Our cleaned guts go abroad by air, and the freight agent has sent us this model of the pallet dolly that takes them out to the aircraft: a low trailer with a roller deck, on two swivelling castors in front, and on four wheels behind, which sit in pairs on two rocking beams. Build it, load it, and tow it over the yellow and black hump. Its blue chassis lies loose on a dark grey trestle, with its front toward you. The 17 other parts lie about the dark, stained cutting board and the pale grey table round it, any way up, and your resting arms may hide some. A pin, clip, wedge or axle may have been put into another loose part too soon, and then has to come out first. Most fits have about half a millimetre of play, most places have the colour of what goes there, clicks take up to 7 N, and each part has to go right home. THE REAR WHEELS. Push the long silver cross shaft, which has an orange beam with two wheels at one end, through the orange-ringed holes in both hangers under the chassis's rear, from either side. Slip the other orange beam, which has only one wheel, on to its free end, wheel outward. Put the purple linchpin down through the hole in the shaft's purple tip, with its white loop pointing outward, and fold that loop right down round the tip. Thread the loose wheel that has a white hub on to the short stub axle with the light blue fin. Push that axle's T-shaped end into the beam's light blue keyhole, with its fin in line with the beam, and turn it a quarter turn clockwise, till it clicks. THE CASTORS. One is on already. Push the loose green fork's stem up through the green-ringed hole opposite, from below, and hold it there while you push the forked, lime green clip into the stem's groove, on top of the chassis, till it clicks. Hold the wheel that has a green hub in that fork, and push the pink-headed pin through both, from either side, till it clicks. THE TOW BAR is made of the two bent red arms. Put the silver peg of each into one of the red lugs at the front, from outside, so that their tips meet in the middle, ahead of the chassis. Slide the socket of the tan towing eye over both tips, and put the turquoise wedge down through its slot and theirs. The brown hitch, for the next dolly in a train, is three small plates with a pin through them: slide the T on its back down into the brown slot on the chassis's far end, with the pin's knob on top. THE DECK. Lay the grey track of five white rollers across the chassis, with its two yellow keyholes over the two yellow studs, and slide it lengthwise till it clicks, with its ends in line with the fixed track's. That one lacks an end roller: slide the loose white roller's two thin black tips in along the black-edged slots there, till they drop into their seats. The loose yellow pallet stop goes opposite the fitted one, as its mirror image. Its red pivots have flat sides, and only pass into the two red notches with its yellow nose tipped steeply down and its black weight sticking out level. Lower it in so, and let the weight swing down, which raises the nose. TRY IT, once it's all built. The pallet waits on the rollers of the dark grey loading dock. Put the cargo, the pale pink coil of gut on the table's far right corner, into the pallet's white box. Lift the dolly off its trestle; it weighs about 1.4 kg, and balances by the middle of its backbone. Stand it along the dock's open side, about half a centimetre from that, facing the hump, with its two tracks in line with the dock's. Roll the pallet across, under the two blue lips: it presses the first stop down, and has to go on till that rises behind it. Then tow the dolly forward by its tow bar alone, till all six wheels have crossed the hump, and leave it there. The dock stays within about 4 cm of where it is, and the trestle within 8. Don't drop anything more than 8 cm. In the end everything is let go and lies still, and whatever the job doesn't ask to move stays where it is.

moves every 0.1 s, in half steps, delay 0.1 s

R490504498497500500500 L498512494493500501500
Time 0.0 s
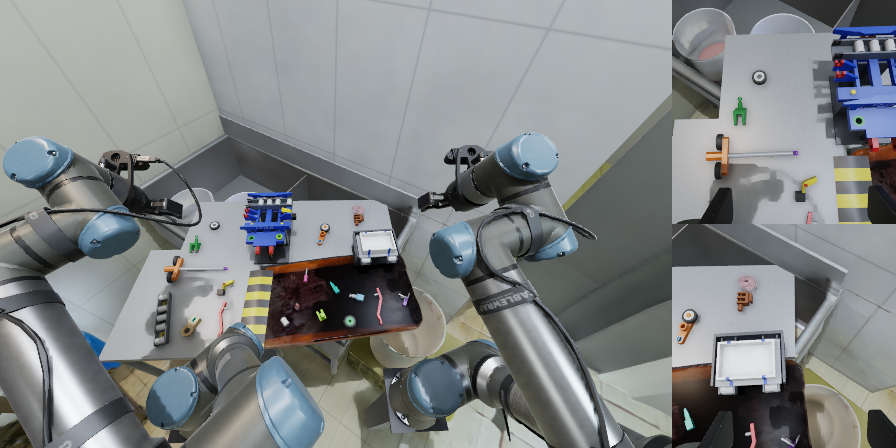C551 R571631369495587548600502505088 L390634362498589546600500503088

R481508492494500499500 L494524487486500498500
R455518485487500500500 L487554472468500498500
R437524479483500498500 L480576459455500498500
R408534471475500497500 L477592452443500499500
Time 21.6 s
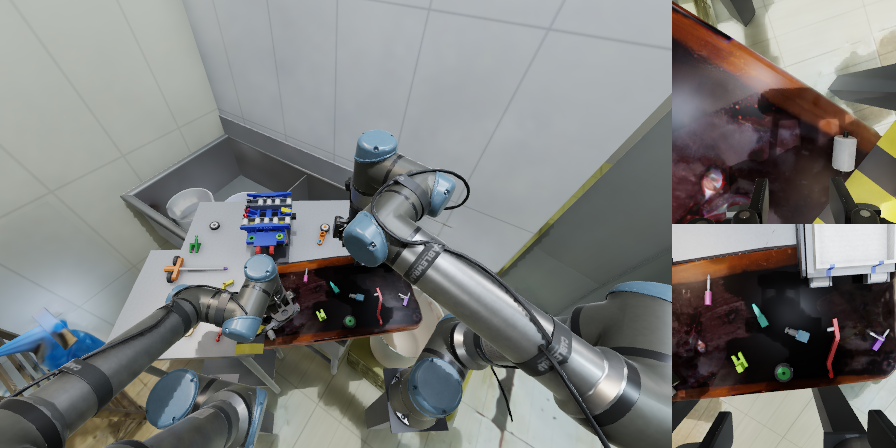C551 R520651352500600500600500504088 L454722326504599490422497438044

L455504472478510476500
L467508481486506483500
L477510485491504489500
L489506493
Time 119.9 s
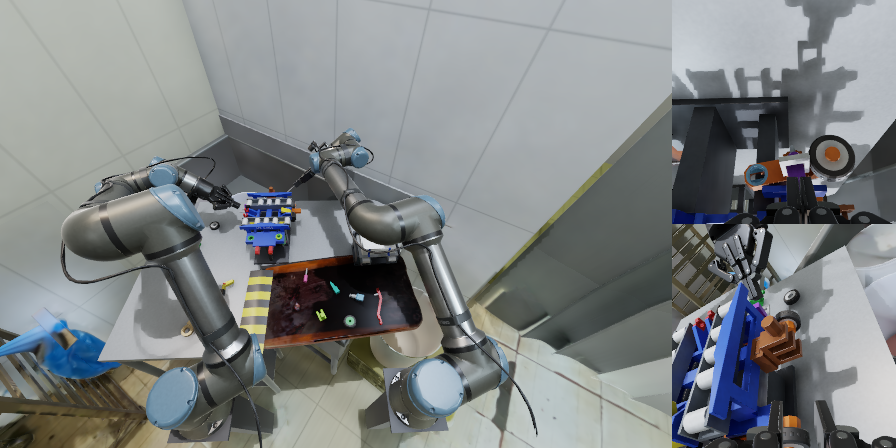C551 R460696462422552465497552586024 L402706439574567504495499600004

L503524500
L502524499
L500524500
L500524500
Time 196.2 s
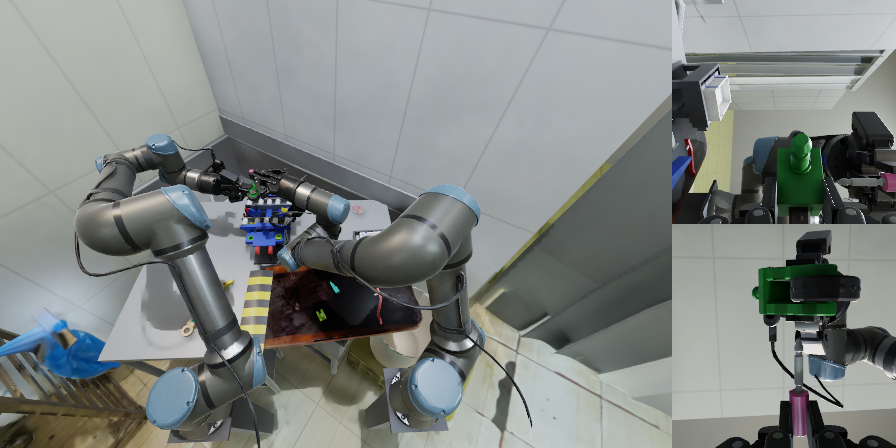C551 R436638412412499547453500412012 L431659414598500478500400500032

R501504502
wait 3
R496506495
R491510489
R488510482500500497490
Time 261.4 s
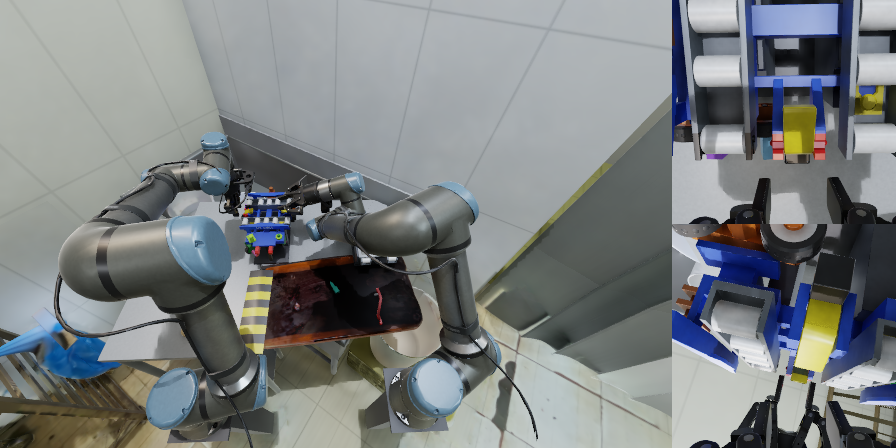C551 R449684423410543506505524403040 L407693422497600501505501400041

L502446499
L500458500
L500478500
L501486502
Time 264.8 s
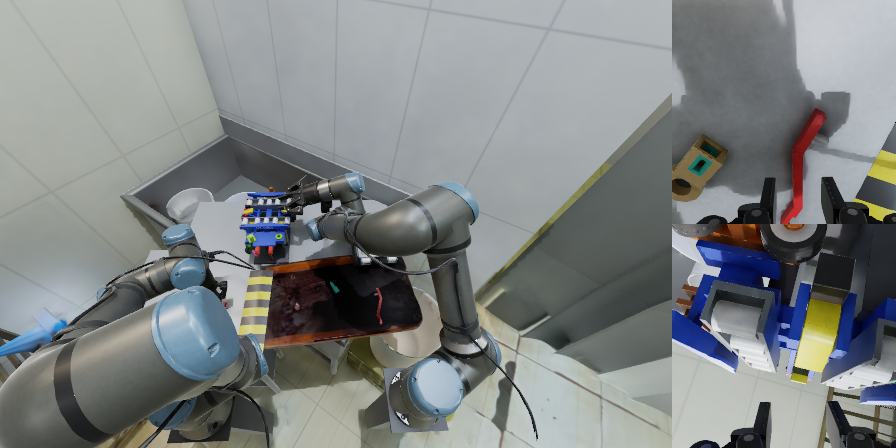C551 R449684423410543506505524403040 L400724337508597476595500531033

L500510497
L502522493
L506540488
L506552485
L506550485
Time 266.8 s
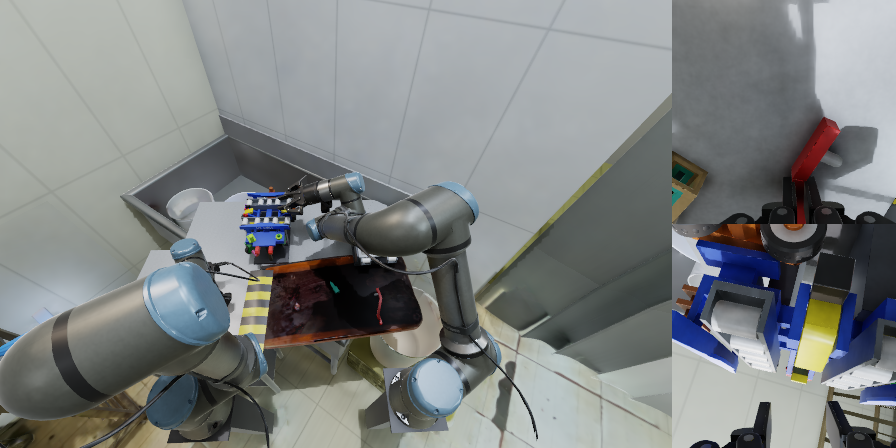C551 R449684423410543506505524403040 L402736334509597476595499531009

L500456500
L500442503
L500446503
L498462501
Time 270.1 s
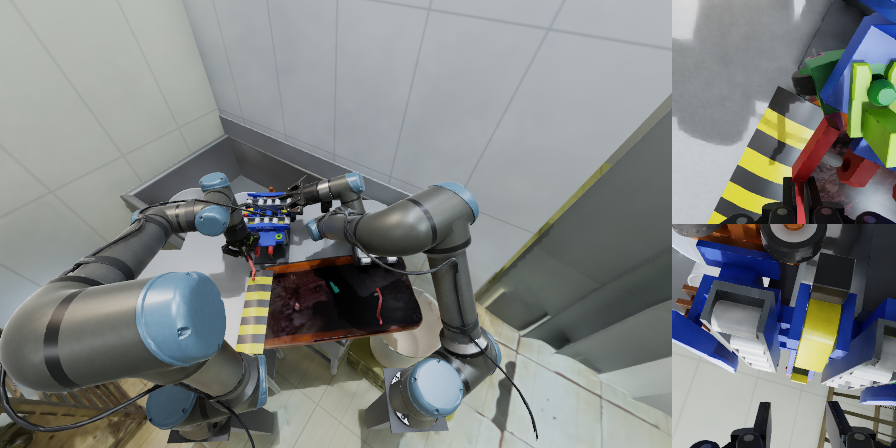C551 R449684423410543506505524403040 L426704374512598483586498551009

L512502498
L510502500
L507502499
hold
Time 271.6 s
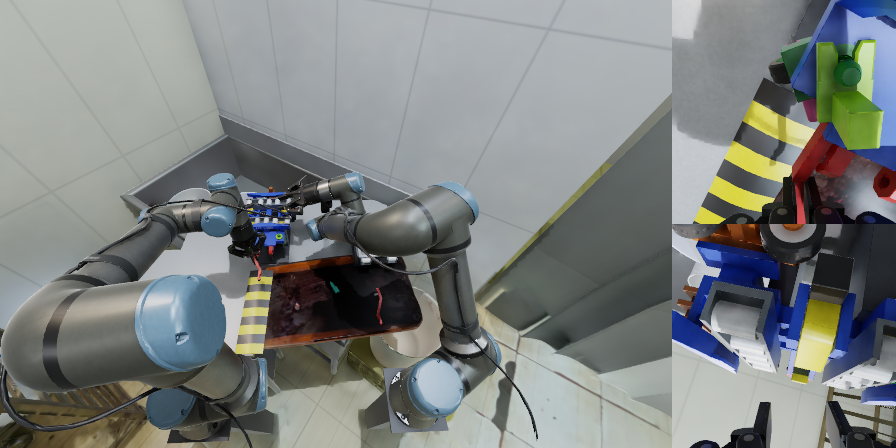C551 R449684423410543506505524403040 L431705374512598483586498551009

hold
hold
R511498494 L500500500500500500520
R521498488 L500500500500500500520
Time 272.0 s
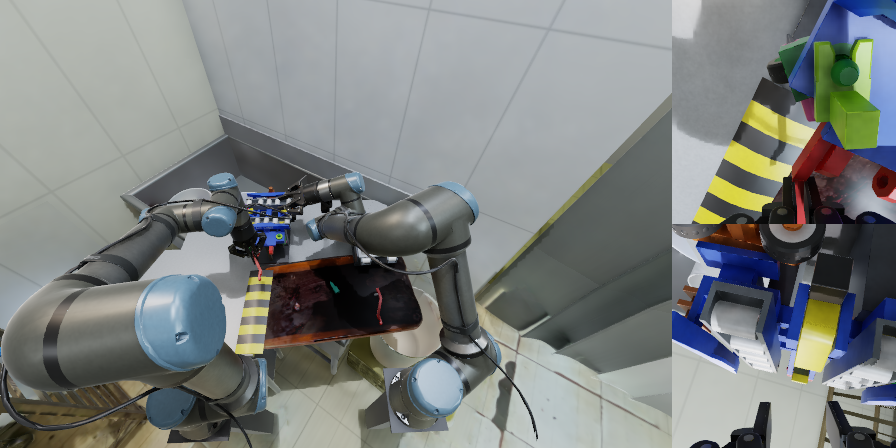C551 R449685423410543506505524403040 L432705374512598483586498551009

R549500468506498495500 L500500500500500500520
R569500455511498488500 L500500500500500500509
R594510435518496478500 L498492501
R605516426520496471500 L497484503
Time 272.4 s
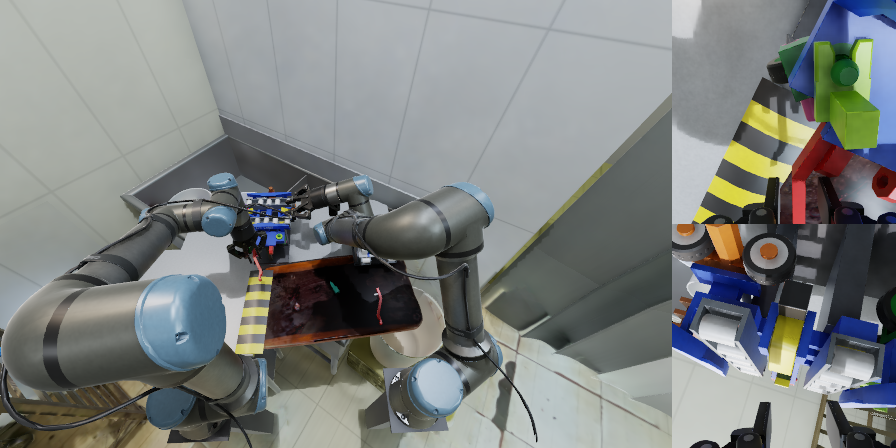C551 R459686417412547507508528404040 L432705374513598483586498551028

R613524417525492464493 L495466507
R613526417526488462493 L493456508
R610532417526482459494 L495458507
R610534417525480457500 L495470504
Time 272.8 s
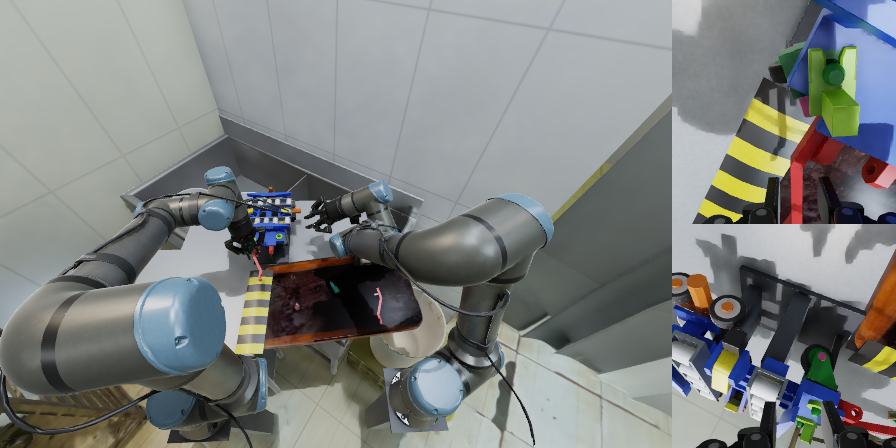C551 R481691400426567510523540411033 L431698375513598483586498551028

R609538415523474456500 L497484503
R608538414522472454500 L498492501
R606540415519466454500
R606542415519464454500
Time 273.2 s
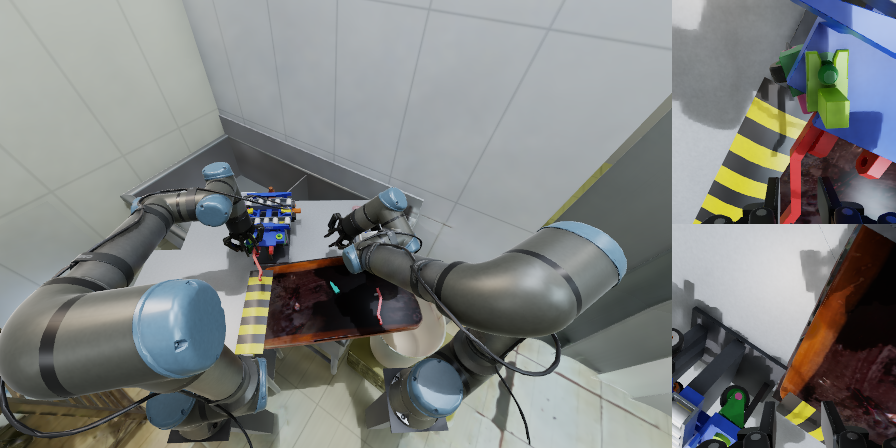C551 R499698387444582510546541421034 L431697376513598483586498551028

R606544415515458455500
R605546413512456454500
R603548415508454455500
R603552415506454457500
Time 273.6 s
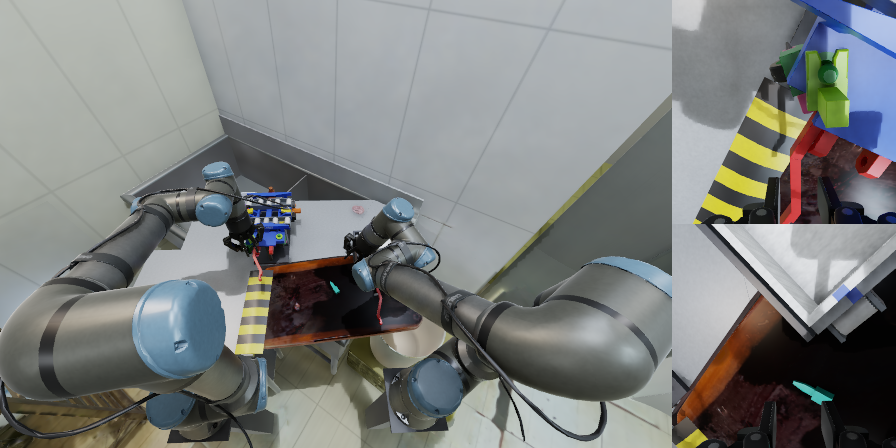C551 R519706371468594506575529441034 L431696375513598483586498551028

R603556417503454459500
R601558419500454462500
R587556430499462470500
R574552438497472477500
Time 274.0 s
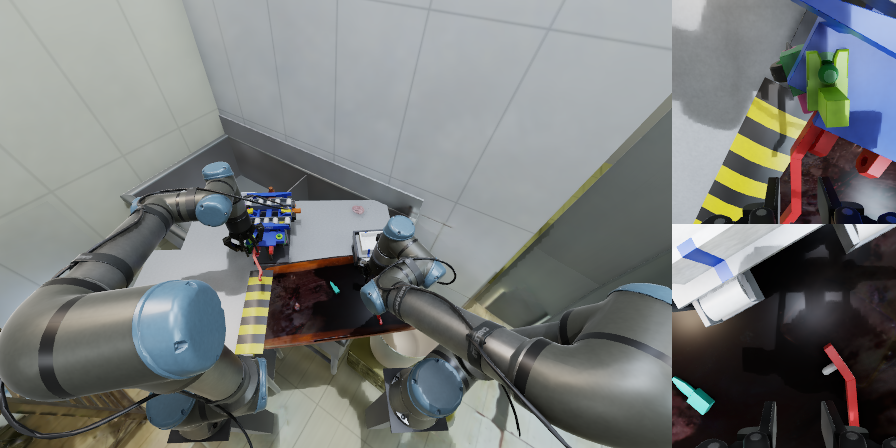C551 R540718354494600501595506469034 L431696375513598483586498551028

R547540460498484488500
R531528475499492493500
R512512490
R506504495
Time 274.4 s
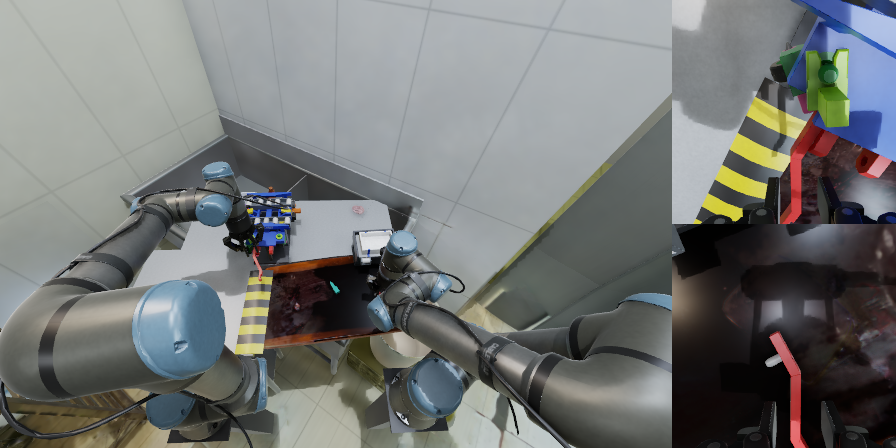C551 R547724349500600500597500476034 L431696375513598483586498551028

hold
hold
hold
R497512500
R497522500
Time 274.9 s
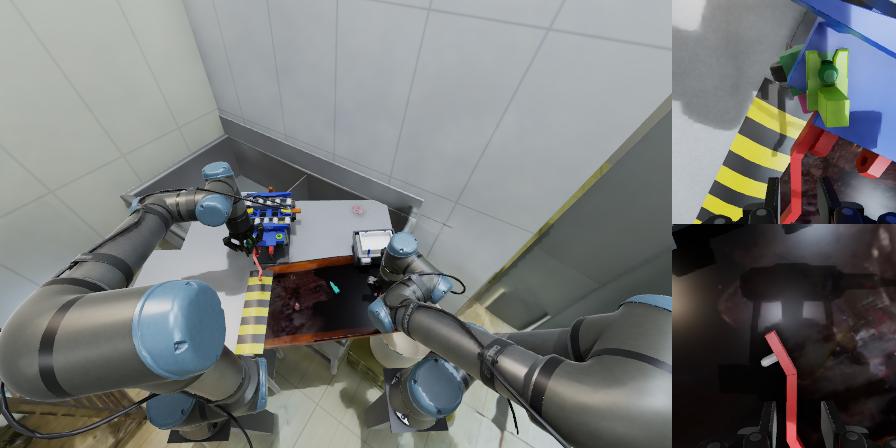C551 R547724349500600501597500476034 L431696375513598483586498551028

R494542499
R494552499
R496552498
R499542498
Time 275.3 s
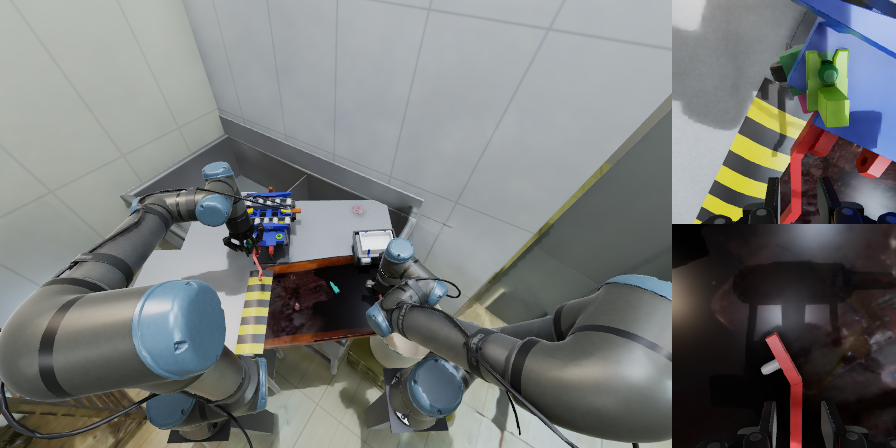C551 R546733348500600501597500476034 L431696375513598483586498551028

R500526500
R500516500
R500506500
hold
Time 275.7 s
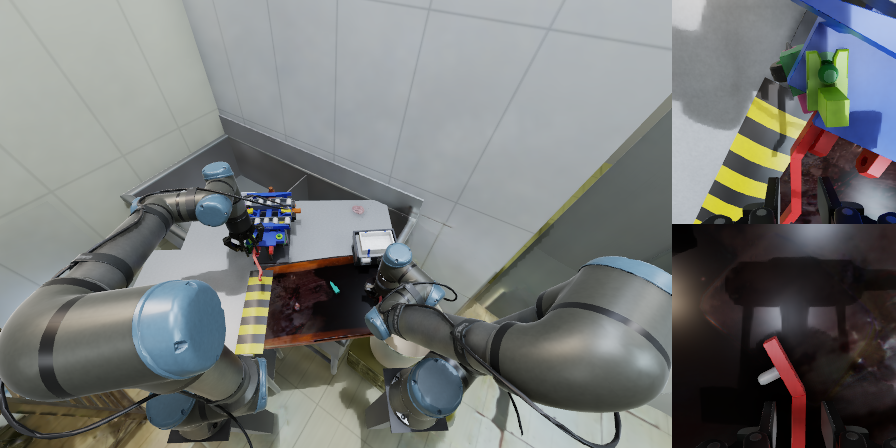C551 R546736348500600501597500476034 L431696375513598483586498551028

R498500501500500500467
R498500501500500500467
R498500501500500500468
R498500501500500500484
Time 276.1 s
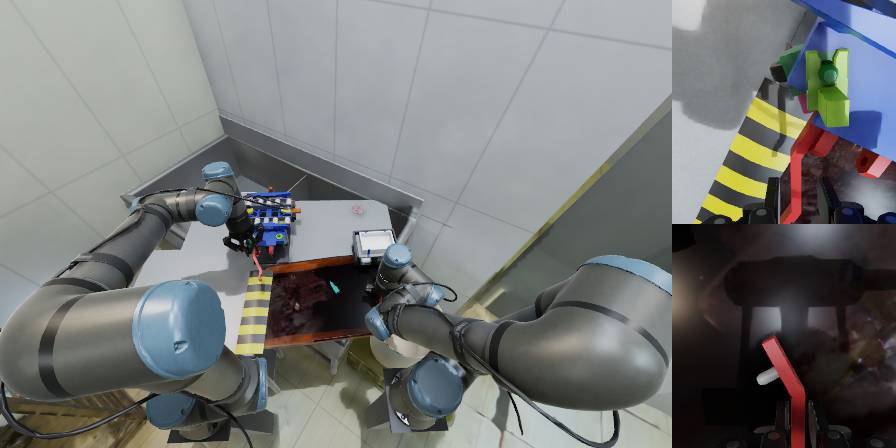C551 R546736348500600500597500476009 L431696375513598483586498551028

R498500501500500500492
R498500501500500500492
R500500500500500500492
R500490500
R500480500
R500456500
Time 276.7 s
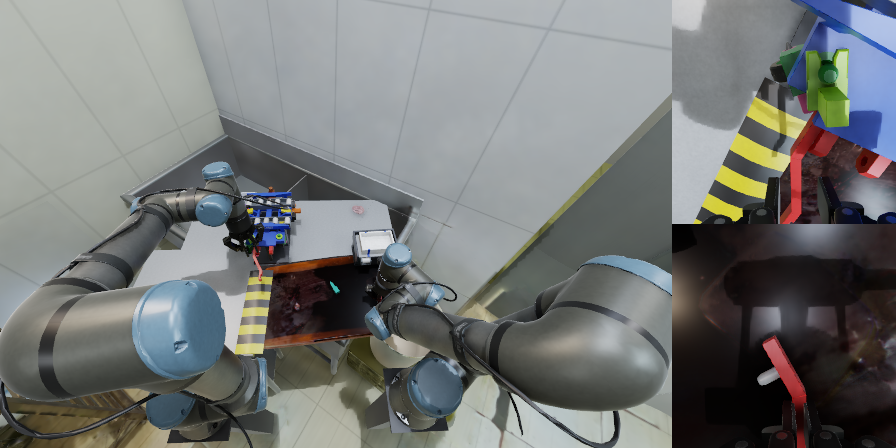C551 R546735348500600500597500476009 L431696375513598483586498551028

R500442500
R501446502
R500462500
R500482500
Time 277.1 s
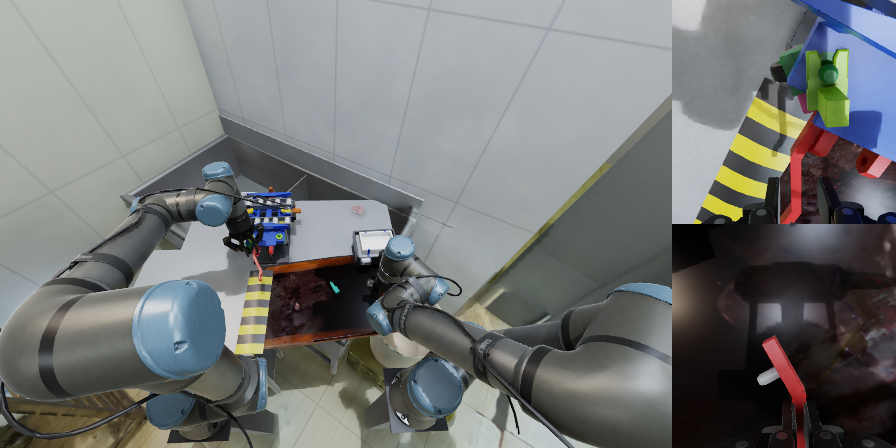C551 R546726348500600500597500476009 L431696375513598483586498551028

R500492500
hold
hold
R493492503 L493492503
R484486505 L488482507
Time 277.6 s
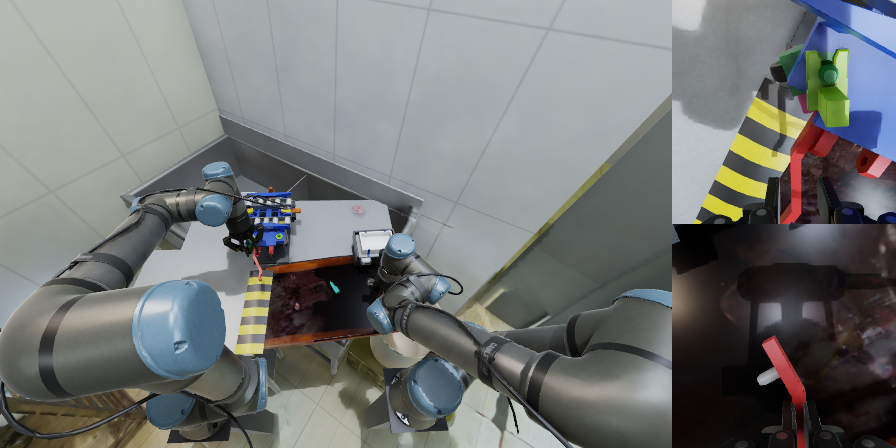C551 R545725348500600500597500476009 L431696376513598483586498551028

R456470512500502500492 L467462519504500502500
R434460517 L451450529507500502500
R403452526503506500492 L424436543512500506500
R389452530502506499492 L409432550515500509500
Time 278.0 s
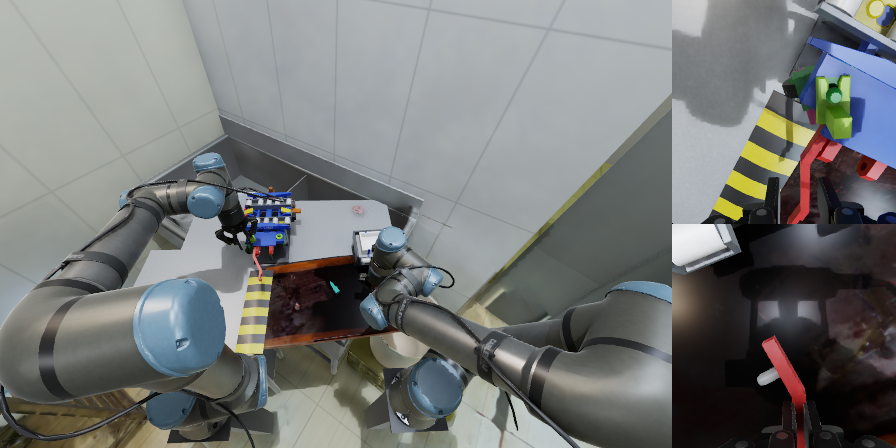C551 R534718352500600501597500474009 L422688380511598487586497551028

R375456533502508499492 L396434555516500513500
R374460535500508500492 L394442557516500513500
R372466536501510502492 L405460554514500512500
R372466536501510502492 L414474546510500510500
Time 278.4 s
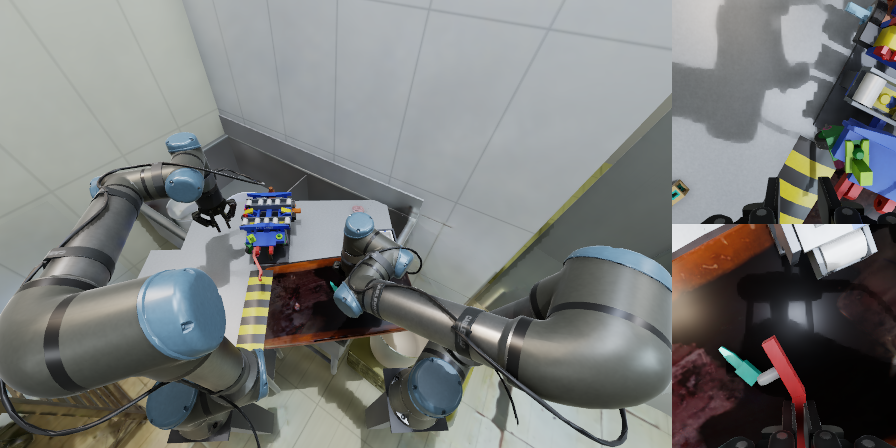C551 R514711357500600502595500470009 L406677389504600496586499550028

R371470534501508502492 L441492532505500506500
R371474534500508500492 L459502523503500503500
R370478536500508500492 L483508511
R368482537501510502492 L491504505
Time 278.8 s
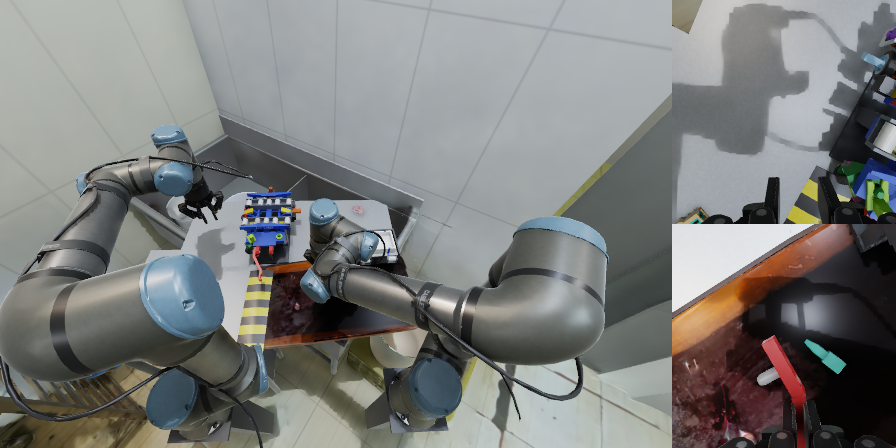C551 R487705365500600502593501464009 L395676395500600500586500550028

R368486537501508502492
R371492537501508502492
R385500533500506500492
R400508529500506500492
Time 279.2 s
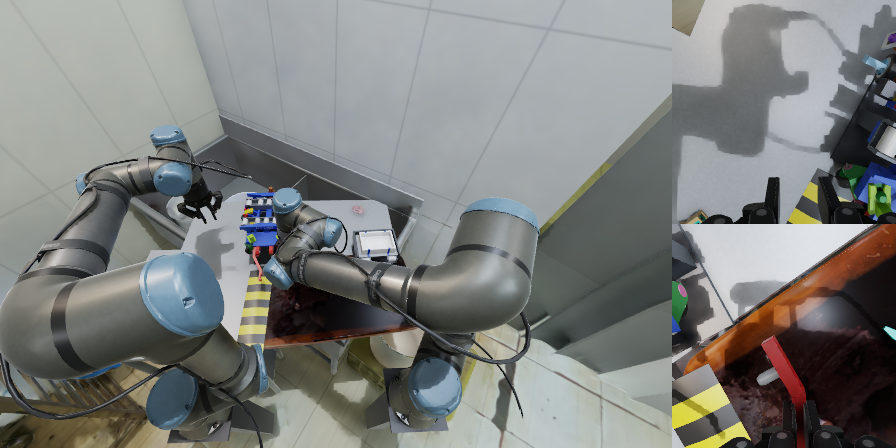C551 R463703372498600504591503459009 L395676395500600500586500550028

R433512518
R456514512
R485510504
R493504503
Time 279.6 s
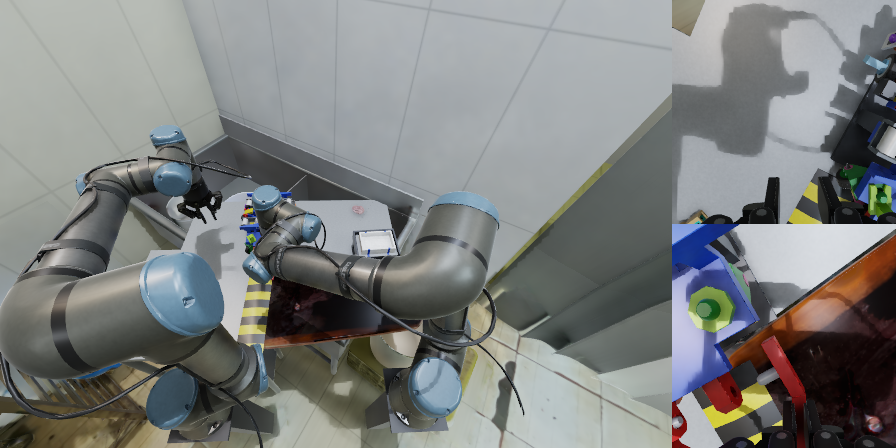C551 R454705374499600503591503458009 L395676395500600500586500550028

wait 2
R493502498
R488502497
R482502497
R483502498
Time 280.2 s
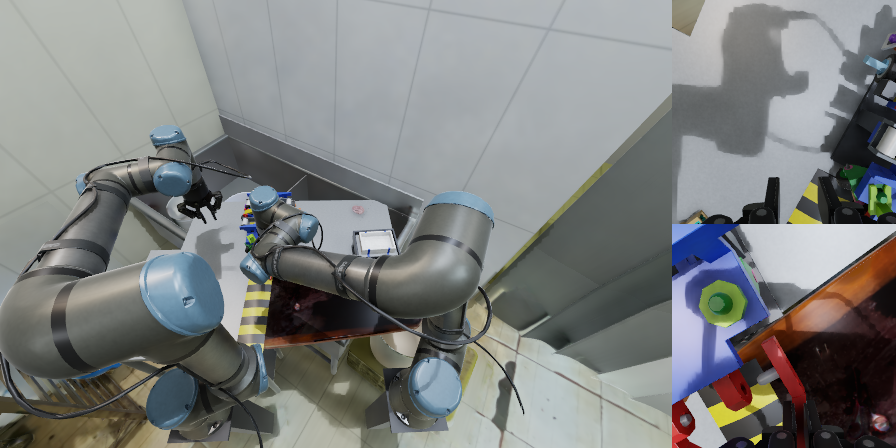C551 R452705374499600503591503458009 L395676395500600500586500550028

R486502498
R489502499
R492502499
R493502501
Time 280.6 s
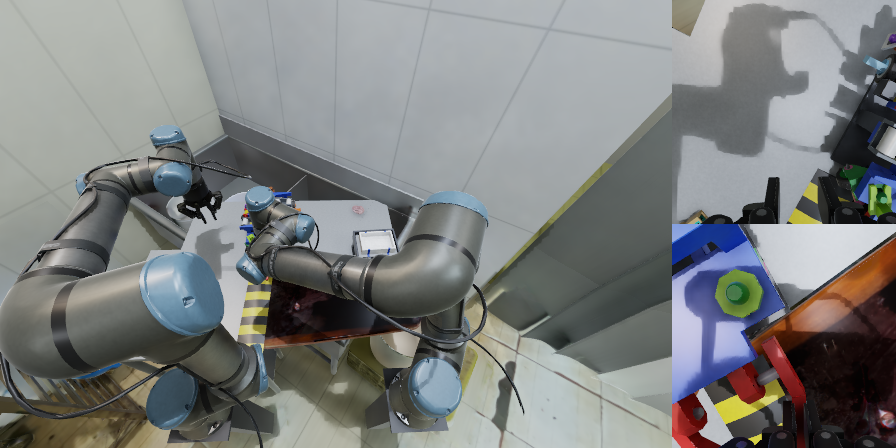C551 R450705374499600503591503458009 L395676395500600500586500550028

R497502500
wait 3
R504500499
R510500500
R514500499
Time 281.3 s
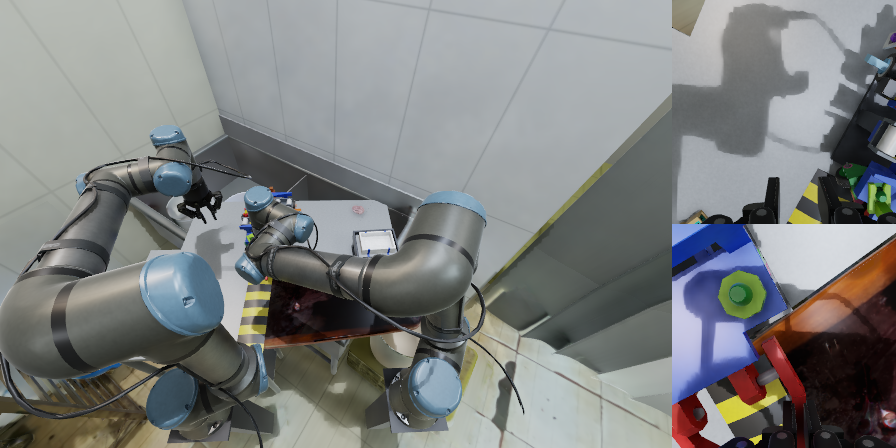C551 R449705374499600503591502458009 L395676395500600500586500550028

R517500502
R511498501
R507498502
hold
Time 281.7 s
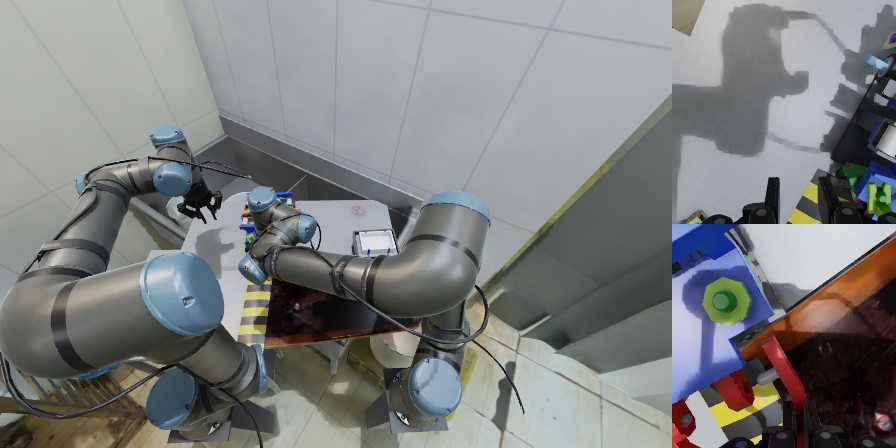C551 R451706374499600503591502458009 L395676395500600500586500550028

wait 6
L506494495499504496500
L512488490497508493500
L525484480493524475500
L533482474490536462500
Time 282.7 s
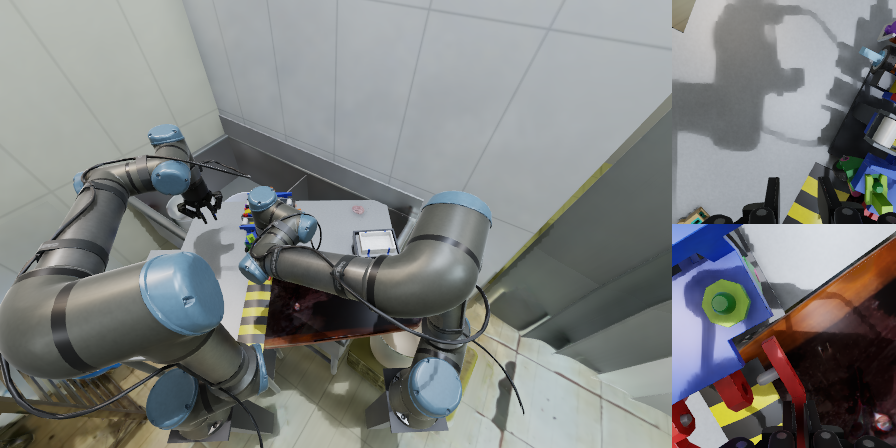C551 R452705374499600503591503458009 L397675394504600498588497547028

L545484464492550442500
L551486459496554431500
L551490459506548431500
L548496464511538437500
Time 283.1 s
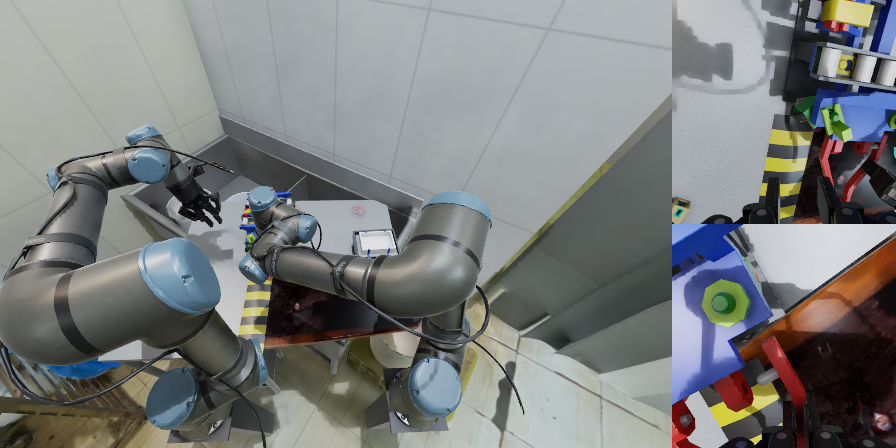C551 R452705374499600503591503458009 L405672387538592488592465520028

L537504473510522458500
L529506479507514474500
L514506489502504490500
L508502494
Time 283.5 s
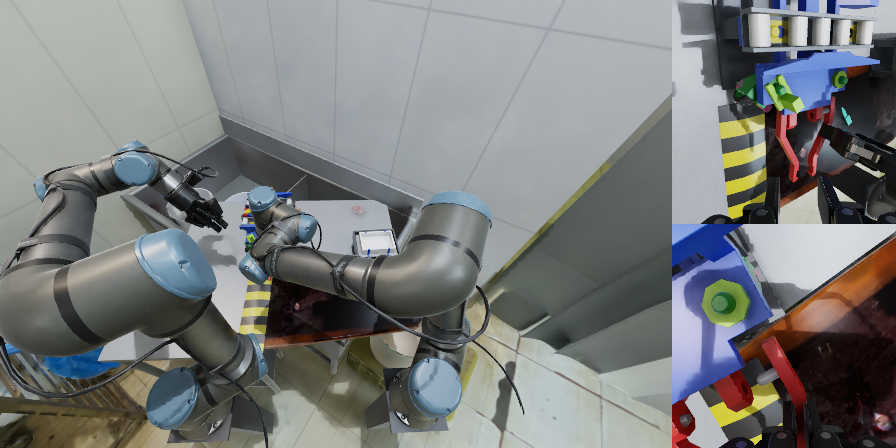C551 R452705374499600503591503458009 L411672383558580486581442504028

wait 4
R493498498503502500492
R486498498
R482498499
R483498501
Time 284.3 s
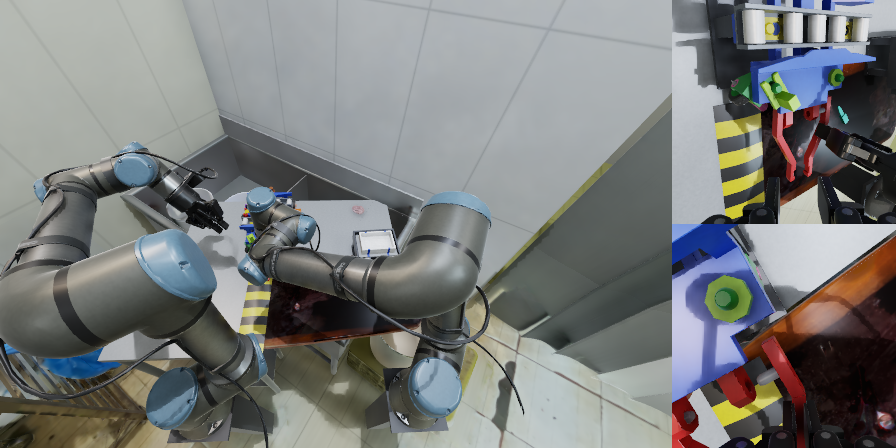C551 R450705374499600504590503457009 L412672382559580486581441504028

R487500500
R490502500
R494502499
R494502499
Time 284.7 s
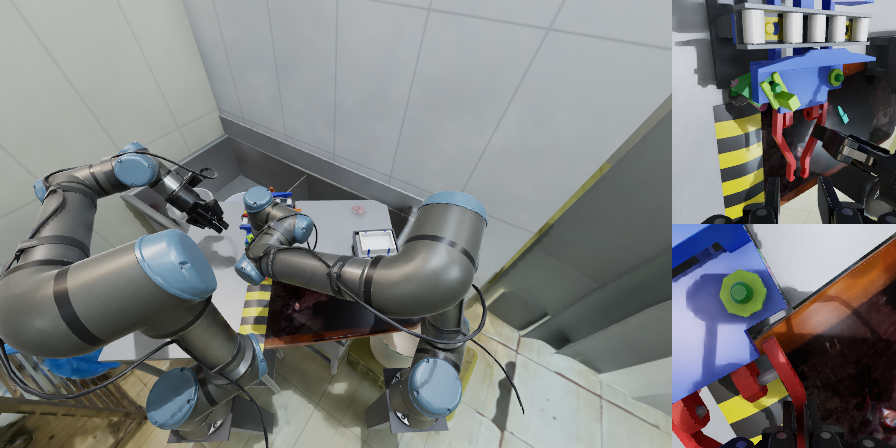C551 R449705374499600504590503457009 L412672382559580486581441504028

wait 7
R494500499
R489500499
R486500498
R487500500
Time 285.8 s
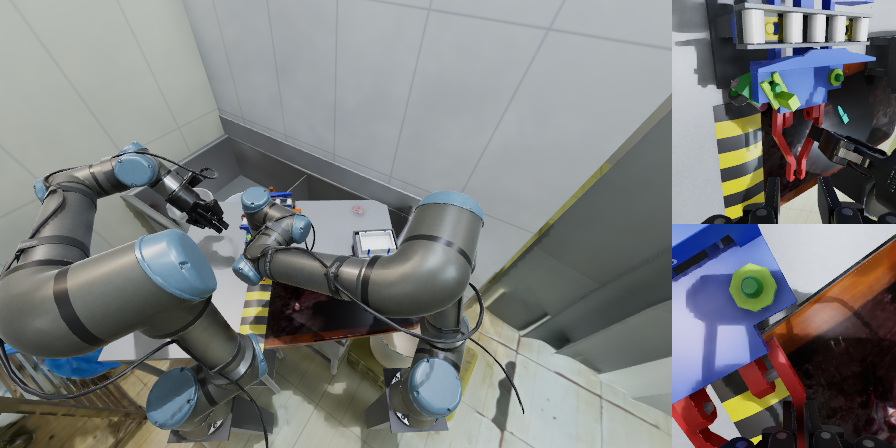C551 R447705374499600505590503457009 L412672382559580486581441504028

R490500500
R492500499
hold
hold
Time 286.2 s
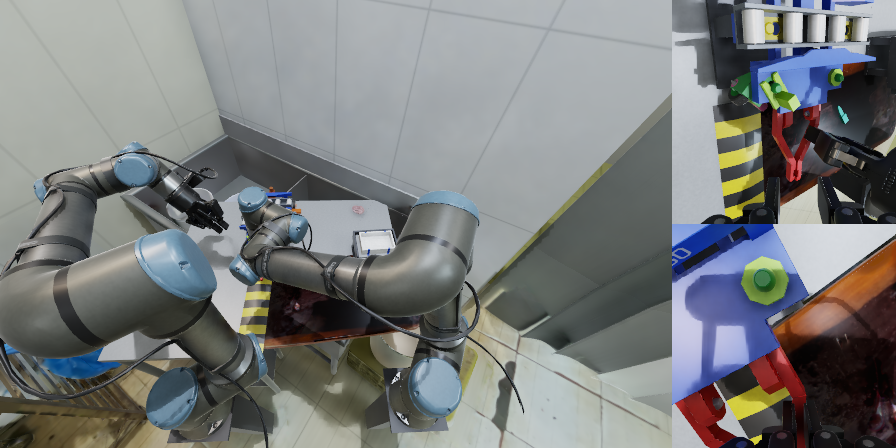C551 R445705374499600505590503457009 L412672382559580486581441504028

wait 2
R500500500
hold
R500500500500502500520
R500500500500502500520
R500500500500502500520
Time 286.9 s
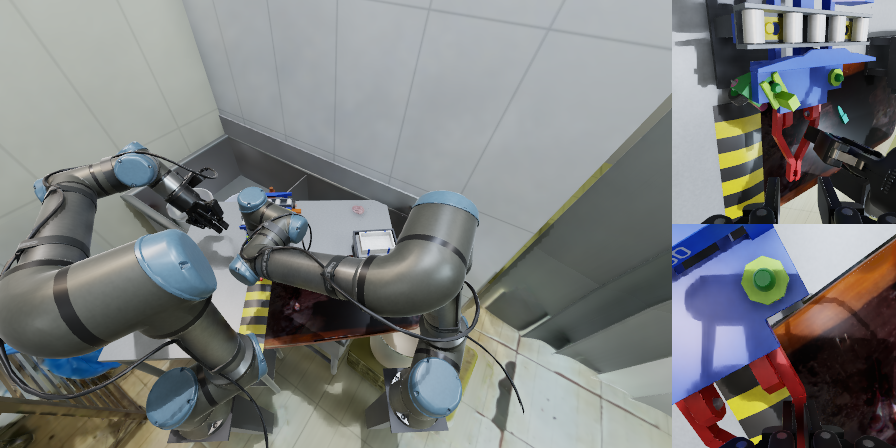C551 R445705374499600505590503456014 L412672382559580486581441504028

R500500500500500500509
R500492500
R500484500
R502466499
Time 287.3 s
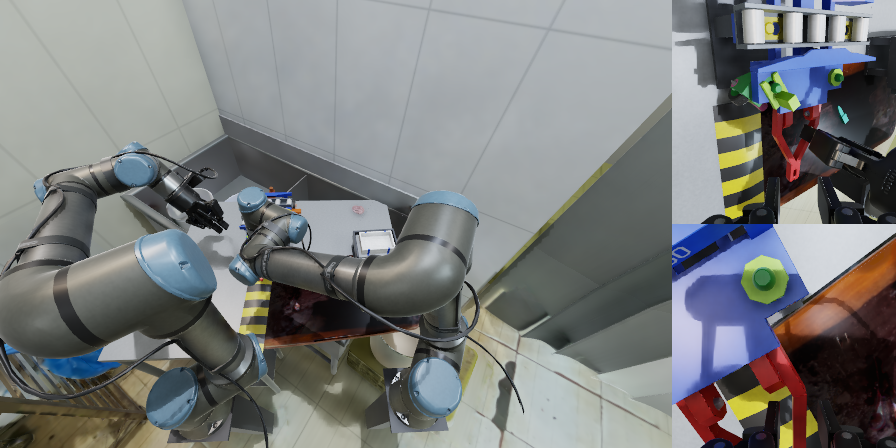C551 R445704374499600504590503456029 L412672382559580486581441504028

R500452497
R500454497
R499466498
R500484500
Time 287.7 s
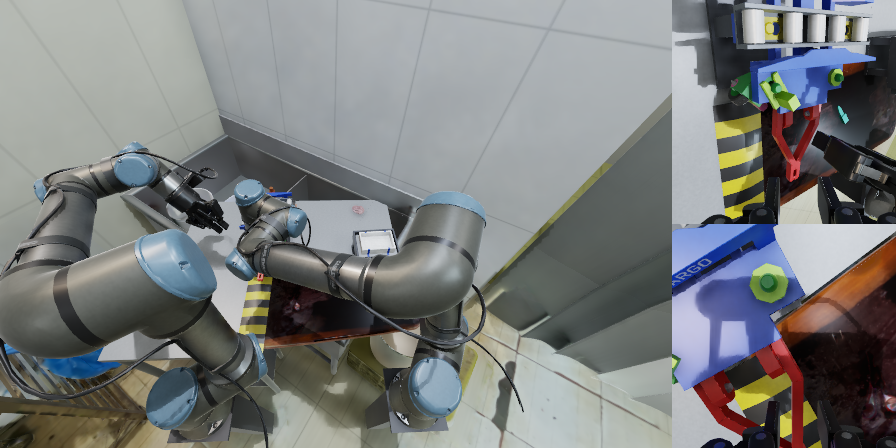C551 R445698374499600504590503456029 L412672382559580486581441504028

R500490500
hold
hold
hold
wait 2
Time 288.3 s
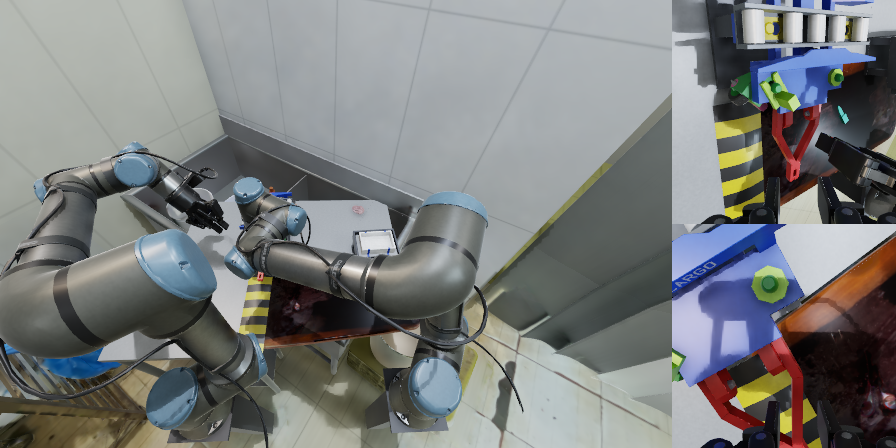C551 R445696374499600504590503456029 L412672382559580486581441504028

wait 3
L491500492500502503500
L481500482499504506500
L462520456497512515500
L453538438493520523500
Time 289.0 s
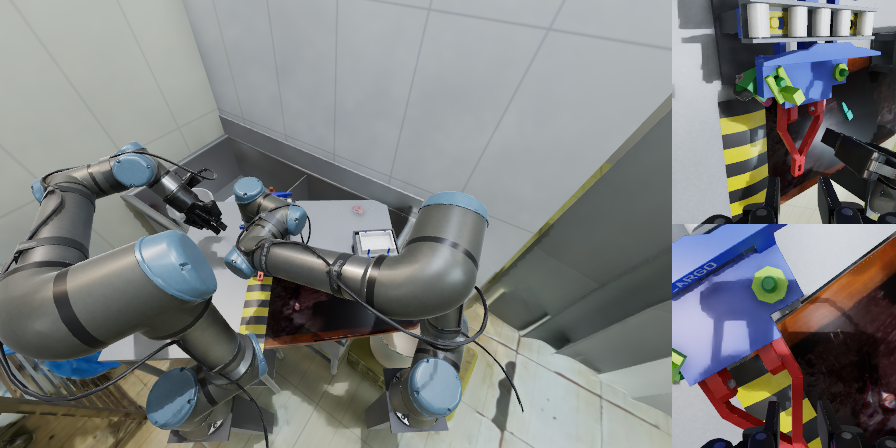C551 R445696374499600505590503456029 L410673380556581485582443503028

L442566415491530533500
L440580407489534540500
L443592400488536543523
L445594403487534544523
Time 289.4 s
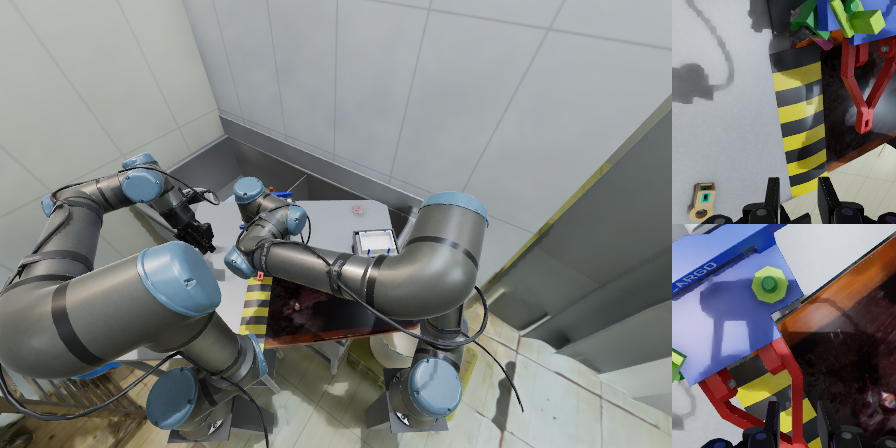C551 R445696374499600505590503456029 L400685365534590471592462490029

L448598406487534541522
L449600408487532541509
L451602411487530538500
L453604412488526536500
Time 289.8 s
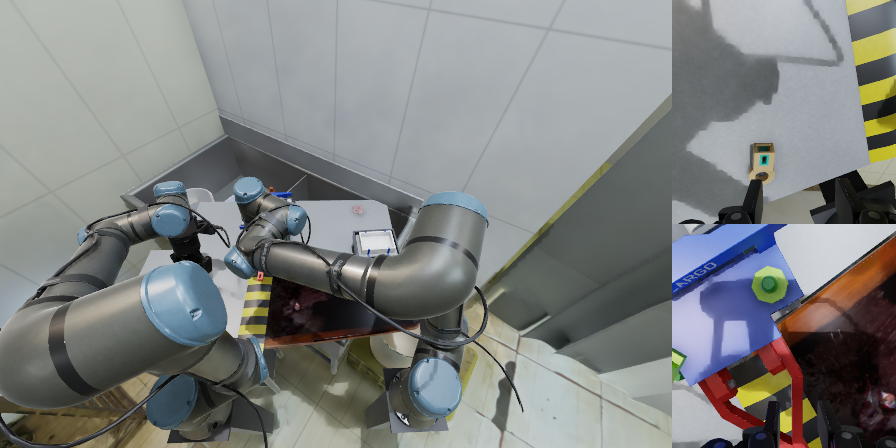C551 R445696374499600505590503456029 L389705345498591459595488470051

L460594424490520529500
L466584435492514522500
L479560458496508511500
L486544473498504504500
